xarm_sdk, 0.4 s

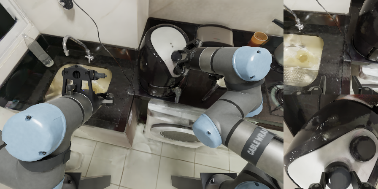R 506 -155 296, 65 34 -68, -75 41 -52, 44. L 326 143 308, 61 -5 -79, -7 -100 0, 46. Camera 89 -4 773, 45 0 -89, 0 -100 0
right.set_servo_cartesian([505.8, -154.6, 295.9, -142.3, 31.4, -96.6])
right.set_gripper_position(427)
left.set_servo_cartesian([325.6, 142.7, 308.1, 179.9, -38.0, -4.0])
left.set_gripper_position(449)

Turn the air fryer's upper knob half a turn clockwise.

right.set_servo_cartesian([505.9, -154.7, 294.9, -144.1, 33.8, -100.5])
right.set_gripper_position(330)
left.set_servo_cartesian([325.7, 142.7, 308.2, 179.9, -37.9, -4.0])
left.set_gripper_position(451)
